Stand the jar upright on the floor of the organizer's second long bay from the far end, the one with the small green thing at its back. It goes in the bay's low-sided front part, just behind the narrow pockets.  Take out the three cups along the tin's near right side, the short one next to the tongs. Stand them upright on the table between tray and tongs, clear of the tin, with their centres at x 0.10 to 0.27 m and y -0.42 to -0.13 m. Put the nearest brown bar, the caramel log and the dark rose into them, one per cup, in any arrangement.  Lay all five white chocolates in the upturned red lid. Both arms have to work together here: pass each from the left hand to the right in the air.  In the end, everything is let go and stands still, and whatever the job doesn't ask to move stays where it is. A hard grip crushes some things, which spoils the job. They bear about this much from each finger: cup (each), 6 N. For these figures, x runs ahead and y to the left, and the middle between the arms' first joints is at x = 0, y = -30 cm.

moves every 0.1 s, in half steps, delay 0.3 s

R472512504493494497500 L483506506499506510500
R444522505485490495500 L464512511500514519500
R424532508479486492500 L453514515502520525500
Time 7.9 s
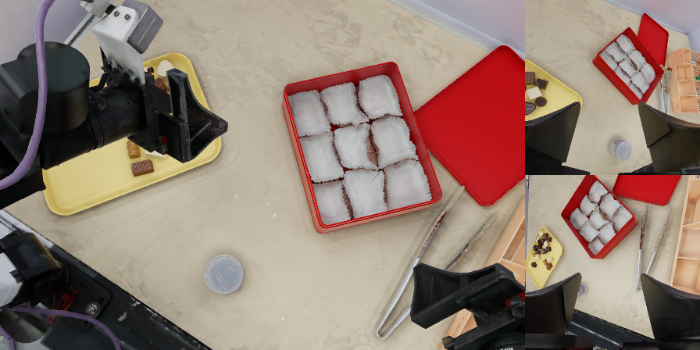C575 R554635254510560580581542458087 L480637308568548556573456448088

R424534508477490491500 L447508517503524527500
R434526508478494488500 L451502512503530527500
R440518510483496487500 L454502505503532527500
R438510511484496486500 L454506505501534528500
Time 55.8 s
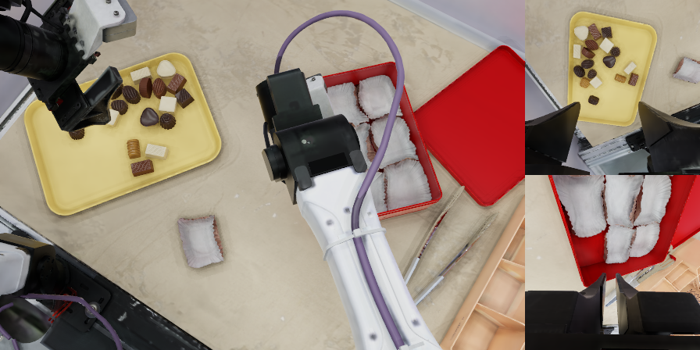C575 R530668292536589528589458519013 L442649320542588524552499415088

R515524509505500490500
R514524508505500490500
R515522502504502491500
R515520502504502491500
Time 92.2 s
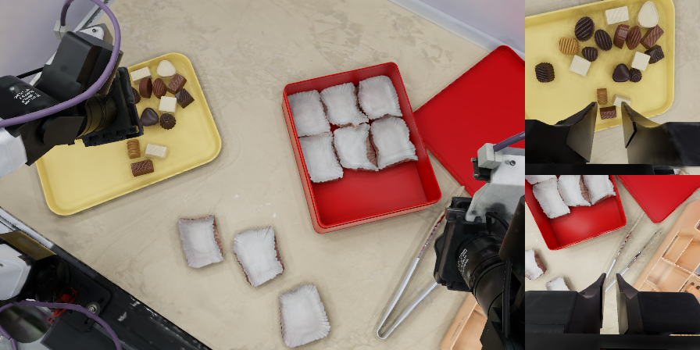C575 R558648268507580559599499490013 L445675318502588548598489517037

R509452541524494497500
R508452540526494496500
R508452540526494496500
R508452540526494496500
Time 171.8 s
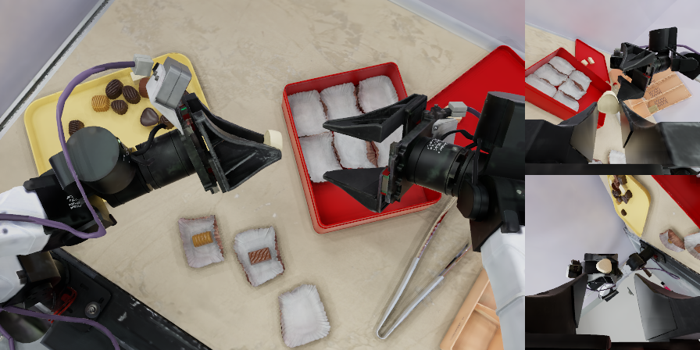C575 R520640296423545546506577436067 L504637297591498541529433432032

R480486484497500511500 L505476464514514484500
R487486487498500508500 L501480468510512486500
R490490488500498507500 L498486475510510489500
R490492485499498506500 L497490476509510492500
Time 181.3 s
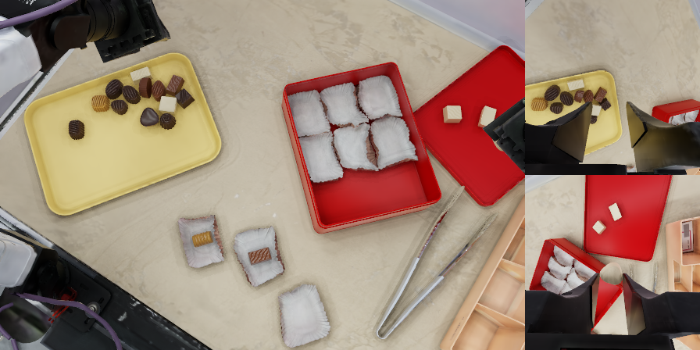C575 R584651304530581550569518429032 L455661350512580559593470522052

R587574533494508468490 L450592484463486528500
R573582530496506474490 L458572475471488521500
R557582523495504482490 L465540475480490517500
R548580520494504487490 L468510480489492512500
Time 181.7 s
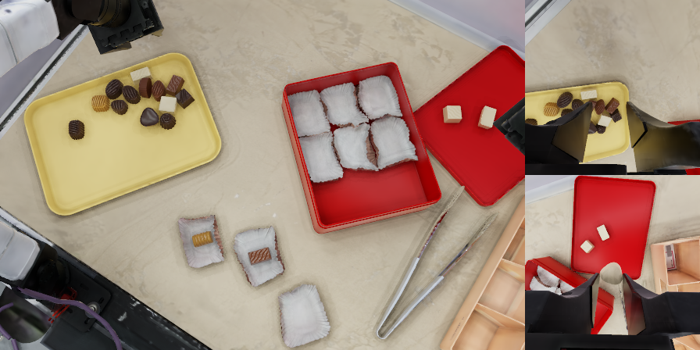C575 R592655308543576549570507428032 L450669354500587550594482530052

R540560515496504490490 L470498483495492510500
R537556510495504492490 L470500483494492509500
R534554505495504492490 L470500483492492510500
R532556506493504493490 L473500484494492509500
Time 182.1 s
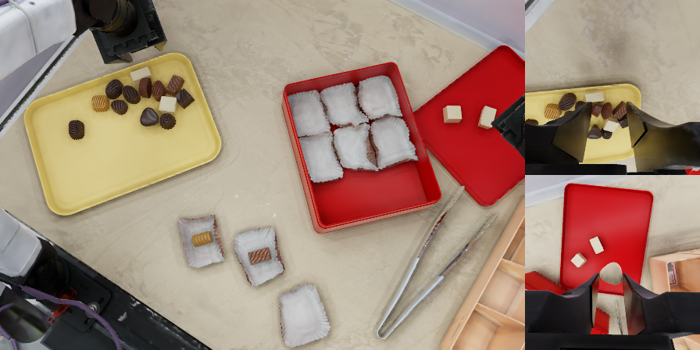C575 R597664312547573549570503428032 L449676353496590543594489532052

R530560502491504494490 L481498486495494508500
R531560500492504495490 L490496492
R531554500492504495490 L498496497
R531550500494504494490 L503494501
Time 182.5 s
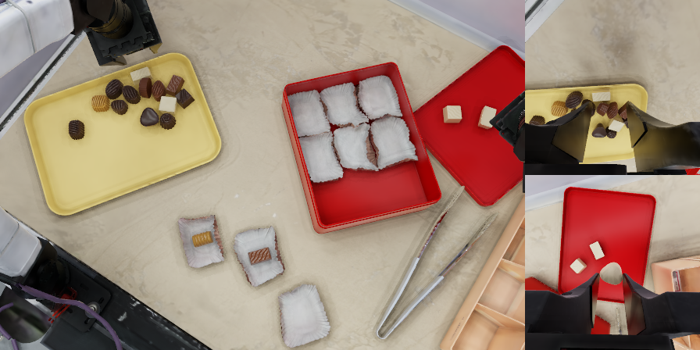C575 R598667314548572550570504428032 L446676352492591540594493534052

R529552501492504495490 L504494502
R527548497492504495490 L504494502
R525546494492504495490 L504494502
R525538494492504495490 L504494502
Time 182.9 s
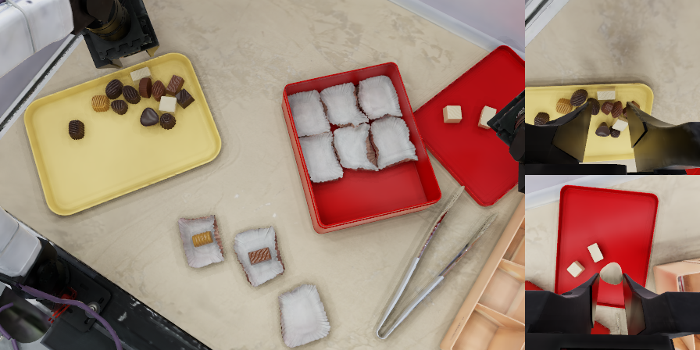C575 R599670314548572550570503428032 L444677351489591539593496536052

R525536494492504495490 L504496502
R525534494492504495490 L504498502
R525534494492504495490 L504500502
R522530493492504495490
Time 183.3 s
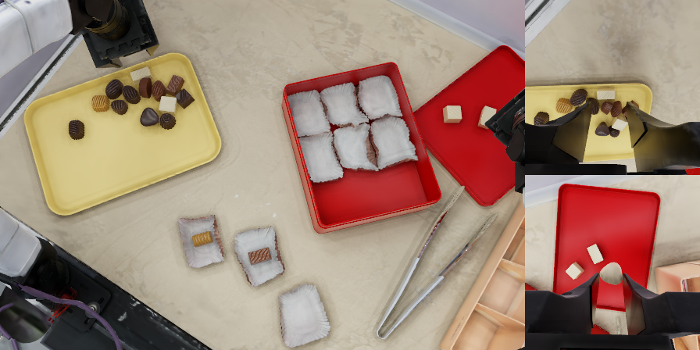C575 R599671315548572550570503428032 L444676351490591540593495536052

R516518495495504496490 L504500502
R507502500 L504500502
R502490503
R499488506
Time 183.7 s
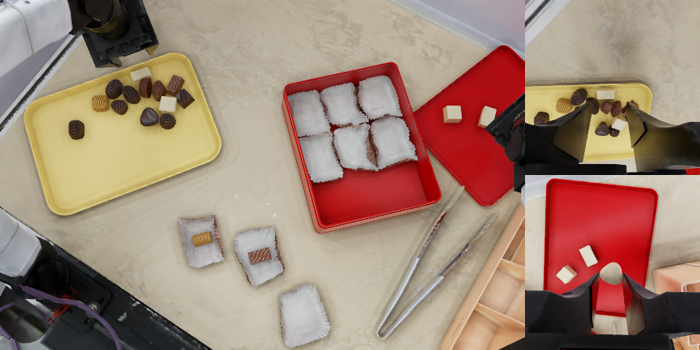C575 R602676314550573547569500427032 L445676351490591540593495536052

R498490504
R498490504
R496490505
R498492504
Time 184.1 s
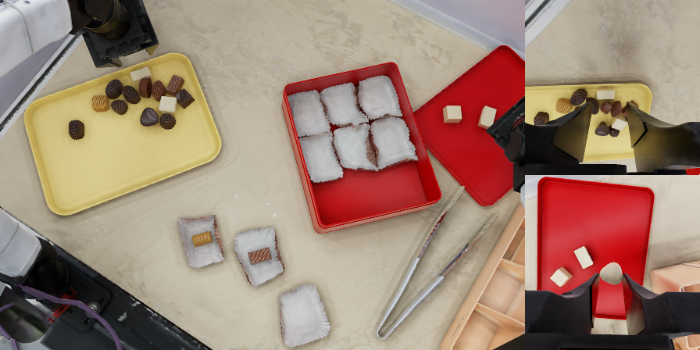C575 R603677313551573546568499427032 L445676351490591540593495536052

R498492504
R498492504
R498492504
R497494502
R498496501
hold
R499498498500500500504
R500516500500500500490 L500518496494500502500
R502532499500500500493 L498534494489500502500
R502534499500500500493 L498536494489500502500
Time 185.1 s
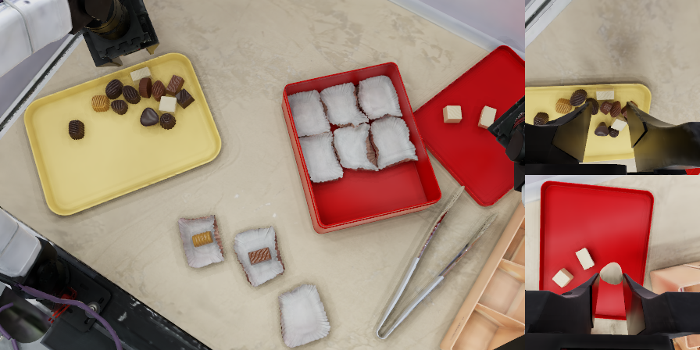C575 R603676314551572546568499427032 L445676351490591540593494536052

R500544496497500502493 L497544492486500504500
R497550492 L498546489486500504500
R497552492 L497546488486500504500
R496558490495498503490 L497544488486500504500
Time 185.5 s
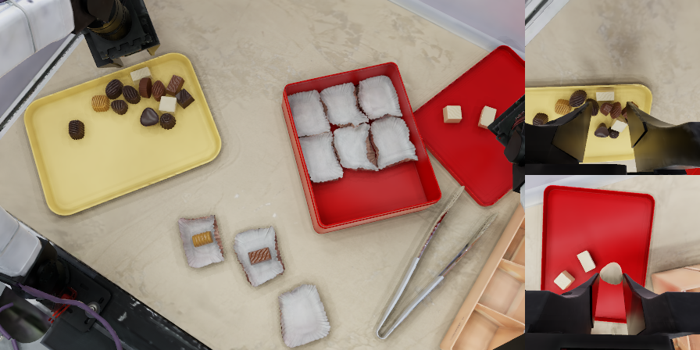C575 R603676315552571548568500427032 L445677351489592539593495536052

R495556489493498504490 L497538488488500503500
R495556489493498504490 L497536488488500503500
R495554492493498504490 L497536488489500502500
R495554492493498504490 L497534488489500502500
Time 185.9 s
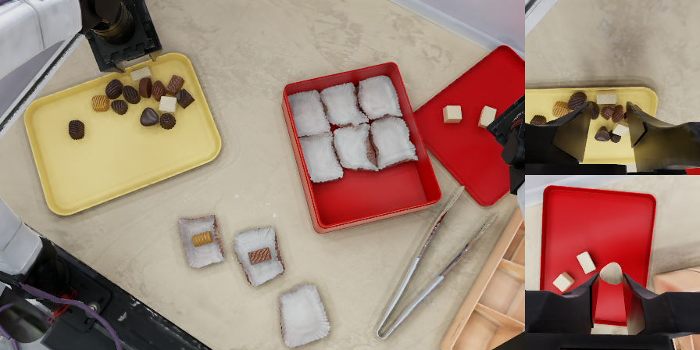C575 R603678315552570549568501427032 L444681351488593535593498536052

R495558489490498504504 L497536488488500503500
R495562489490498504490 L495540484486500504500
R494560487490498504493 L495536484488500503500
R494556487490498504493 L496528486490500504500
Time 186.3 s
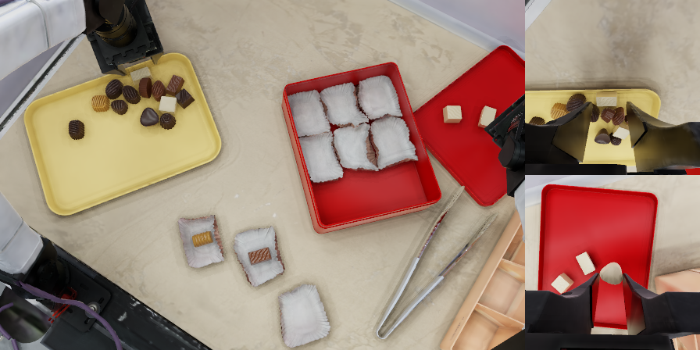C575 R603679316552570549568501427032 L444683350488593534593499536052

R494550487490498504493 L497522488492500503500
R494546487490498504490 L497522488492500503500
R494546487490498504490 L495522489492500503500
R494546487490498504490 L495520489492500503500
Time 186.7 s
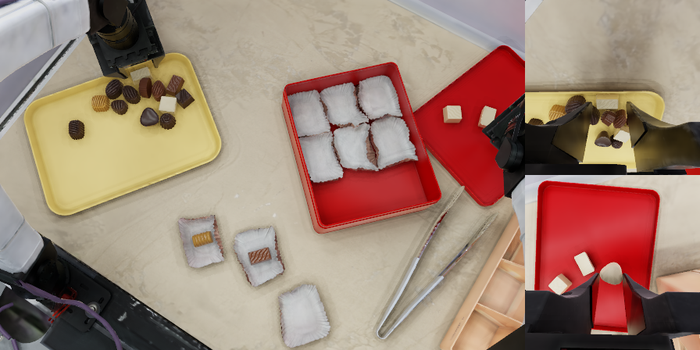C575 R604681316552570549568501427032 L444685350487594532593501536052

R494544487490498504490 L495520489492500503500
R496530490495498503490 L498514489494500502500
R498512497 L496508490
R499496503 L497504492
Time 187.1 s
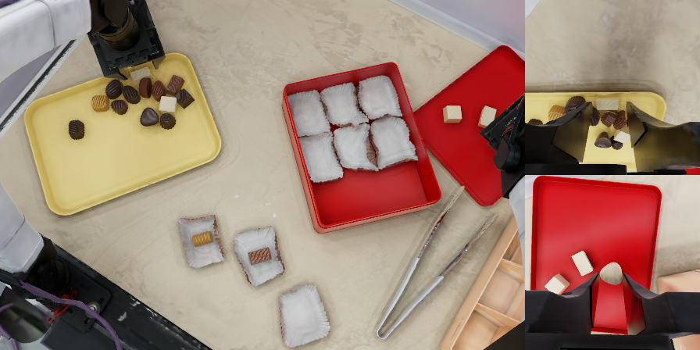C575 R603684315552571548568500427032 L444686350487594531593501536052

R502490506 L497504492
R500488504503500501504 L497504492
R499490503503500501490 L497502492
R501492502502500499493 L497504492
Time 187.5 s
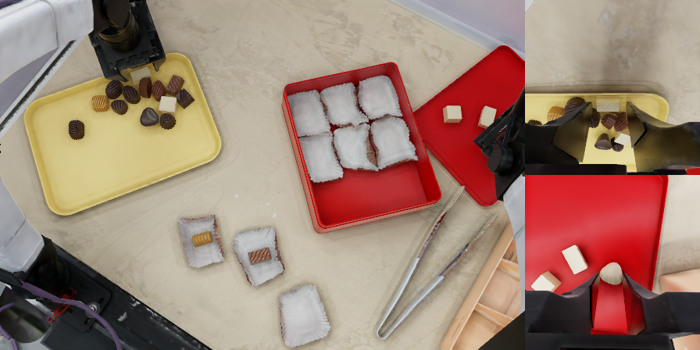C575 R603688313551573546568498427032 L444687349486594530593502536052

R501490502502500499493 L497504492
R501492502502502499493 L498502494
R501492502
R501492502
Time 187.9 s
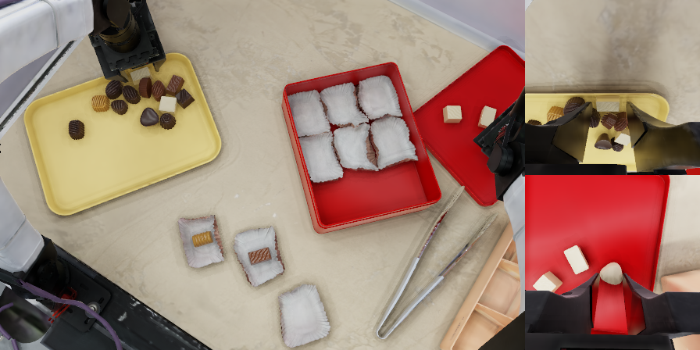C575 R603688314550573547569499427032 L444688349486595529593502536052

R501492502
R501492502
R503492501
R503492501
R501492502
R501492502
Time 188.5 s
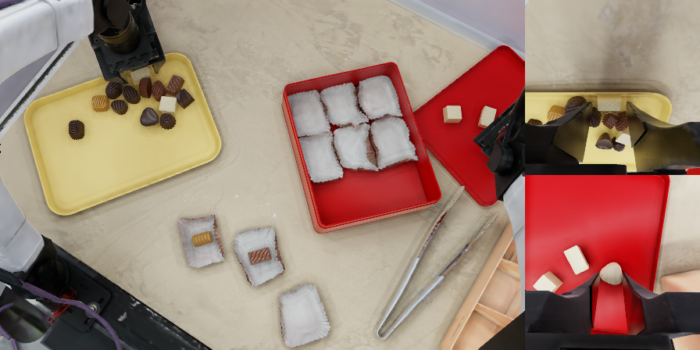C575 R603688314550573547569499427032 L444688349486595529593503536052

R500492500
R503492501
R501492502500500500515 L501498502500500500478
R501494502500500500515 L499498503500500500477
R502494499500500500512 L499498503502500499483
hold
R498502494
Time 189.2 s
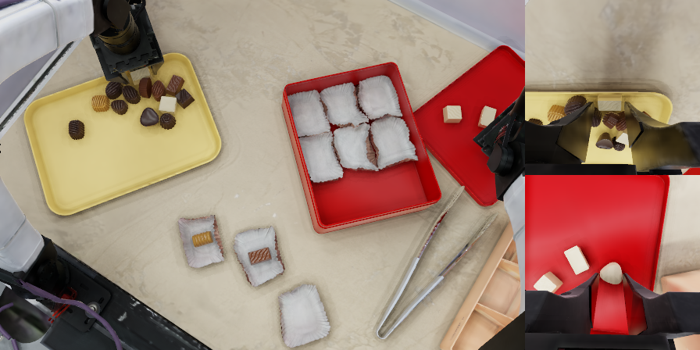C575 R603687314551572547569499427040 L444688348486595528593503536040

R498502494
R500502496 L499498503502500499506
R497472492 L499466503
R493442488 L499434503
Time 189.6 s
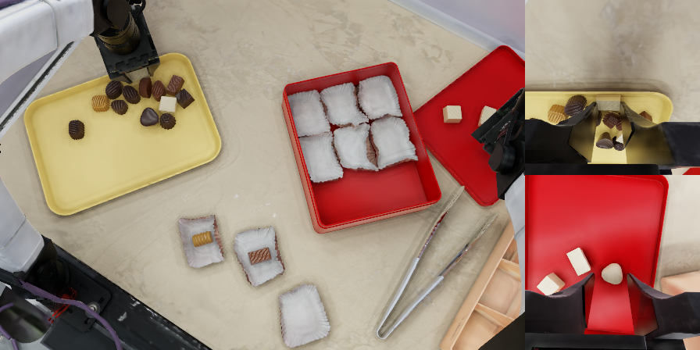C575 R603686314551572547569499427046 L444688348486595528593503536034

R490412485 L503406501503502498500
R491386489 L507384503507504496500
R479388489506500506508 L516386488511508491500
R467404485503500512508 L525400472513512487500
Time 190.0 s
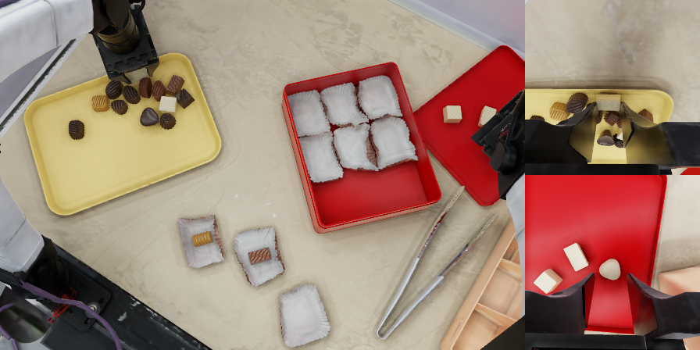C575 R602685312550574545569498427046 L444686348486595527593504536034

R444440479498498527506 L539422454518520479500
R424464477495494541500 L551438446521524473500
R404480475495492553500 L562454437525530468500
R390484475497490559500 L571456448530532465500
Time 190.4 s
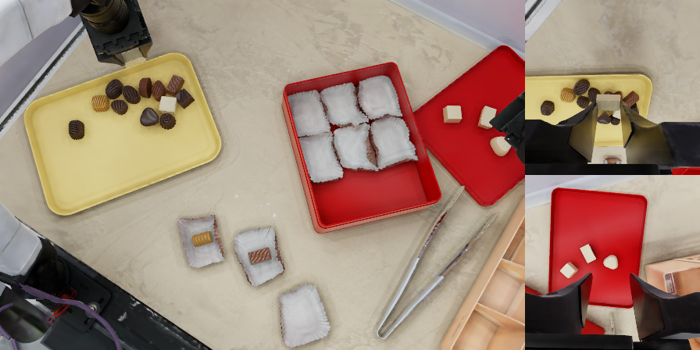C575 R601667311550572548568501426054 L446671348491594533594496535034

R381482473499490562500 L578454458535534461500
R375476475502490563500 L581450463538536459500
R373470478503488564500 L582448465540536458500
R372468481503488564500 L584448464542536457500
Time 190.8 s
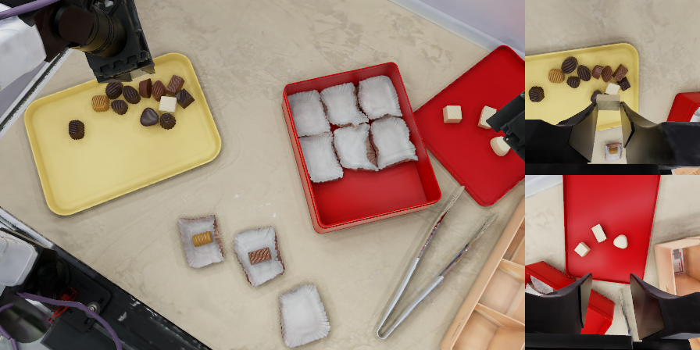C575 R592662308535581546567513427054 L452664336508591541595481524034

R373470483504488566500 L586444464541534456500
R374468485502488567500 L586442464542534454500
R376464486502488567500 L586440464542534454500
R374462485502488567500 L586438464541532453500
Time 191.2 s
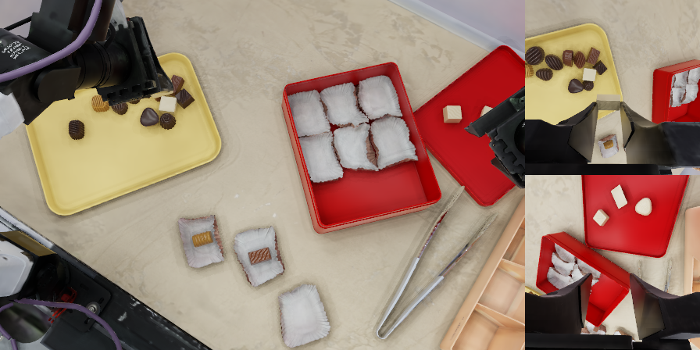C575 R579658304513587548562530428054 L462660327530581551592462506034

R373460486502488567500 L587434462541532453500
R373456483502488567500 L587430462540530451500
R372460477500488568500 L586426460542530450500
R371468472499488569500 L585424458541530448500
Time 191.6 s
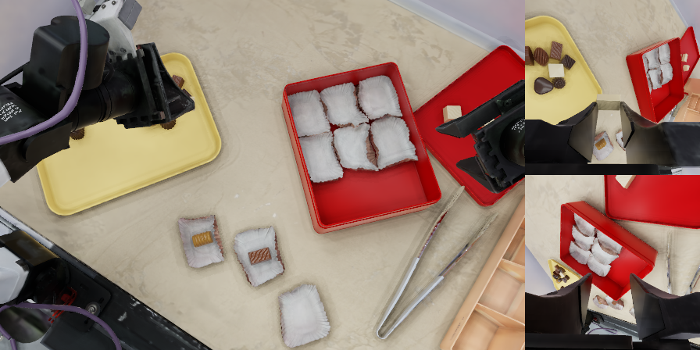C575 R565654302488587549553547430054 L471656319552565556583447485034

R372470474499488569500 L584422457541530448500
R376466479502488570500 L583418455542530447500
R378458487505488568500 L581414452541530446500
R381454488508488568500 L580410450543530444500
